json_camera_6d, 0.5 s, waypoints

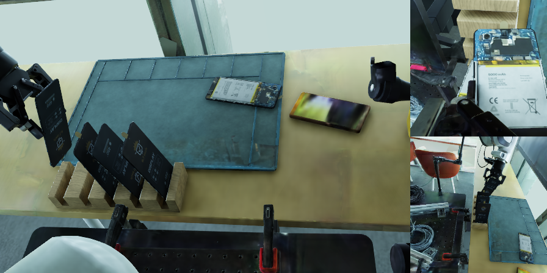R -289 -25 837, 62 71 33, 28 -59 76, 72. Camera 714, -19 -63 -75
{"arm": {"position": [-0.289, -0.025, 0.837], "rotation": [-0.730, 0.382, 0.566, 0.278, -0.592, 0.757], "gripper": 0.072}}

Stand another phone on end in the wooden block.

{"arm": {"position": [-0.268, 0.007, 0.819], "rotation": [-0.548, 0.485, 0.682, 0.178, -0.729, 0.661], "gripper": 0.031}}
